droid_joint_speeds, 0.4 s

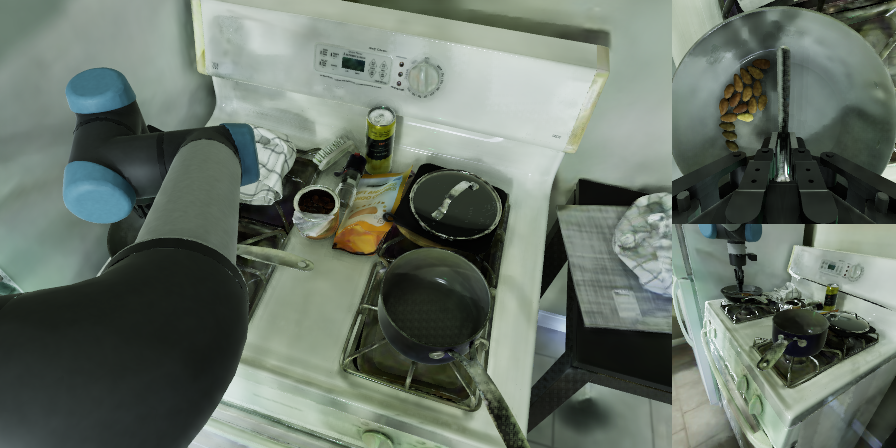R joints -152 -57 85 -117 -90 41, 533 432 94, -1 -1 -100, -22 -97 1, 8. Camera 147 -2 778, 57 19 -80, 31 -95 0

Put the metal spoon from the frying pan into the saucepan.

[0.00, -0.04, -0.04, 0.08, 0.00, 0.00, 1.00]
